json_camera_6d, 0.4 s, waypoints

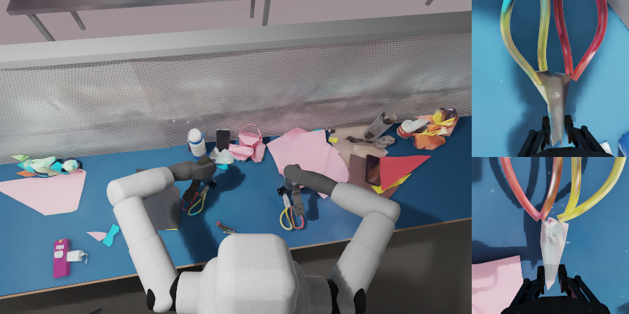R 233 173 1245, -2 40 92, -95 27 -14, 18. L -131 137 1242, -1 40 92, -79 -56 23, 20. Camera 1256, 1 -40 -92
{"right": {"position": [0.233, 0.173, 1.245], "rotation": [0.303, 0.876, -0.375, -0.953, 0.271, -0.136], "gripper": 0.018}, "left": {"position": [-0.131, 0.137, 1.242], "rotation": [-0.610, 0.723, -0.323, -0.792, -0.564, 0.233], "gripper": 0.020}}

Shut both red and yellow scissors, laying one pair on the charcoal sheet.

{"right": {"position": [0.212, 0.176, 1.245], "rotation": [0.330, 0.868, -0.372, -0.944, 0.296, -0.148], "gripper": 0.000}, "left": {"position": [-0.155, 0.139, 1.241], "rotation": [-0.569, 0.750, -0.336, -0.822, -0.526, 0.218], "gripper": 0.000}}
